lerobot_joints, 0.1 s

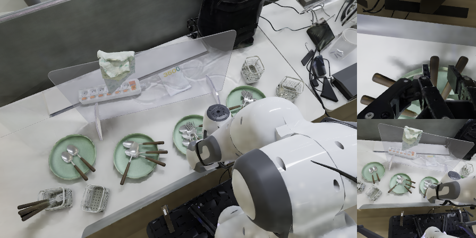R joints -11 3 0 -168 -2 164 -14, 293 -61 78, -12 0 -99, -9 100 1, 32. Camera 138 173 1039, 34 -17 -92, -45 -89 0
{"j1.pos": -10.6, "j2.pos": 3.0, "j3.pos": -0.3, "j4.pos": -167.5, "j5.pos": -2.4, "j6.pos": 164.4, "j7.pos": -14.5, "grip.pos": 36}

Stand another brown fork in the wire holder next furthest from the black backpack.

{"j1.pos": -10.6, "j2.pos": 7.0, "j3.pos": -1.4, "j4.pos": -168.5, "j5.pos": -4.2, "j6.pos": 170.5, "j7.pos": -14.0, "grip.pos": 36}
